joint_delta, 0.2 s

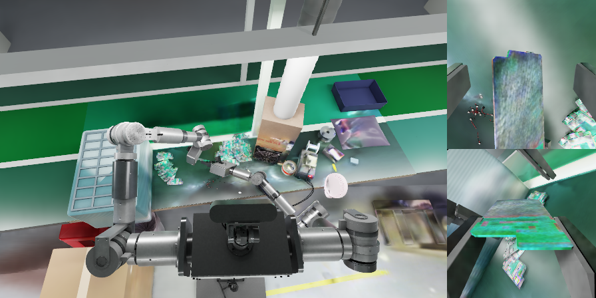R joints 123 -91 -131 -72 70 31 -1, 475 135 134, 45 87 -21, 51 -44 -74, 38. L joints -27 92 49 -89 -122 54 -132, 501 183 132, 5 13 -99, 91 -42 -1, 60. Camera -100 49 1295, 49 -1 -87, -2 -100 0

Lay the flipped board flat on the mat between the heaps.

R451455591510480559696488 L528423466509472491573501
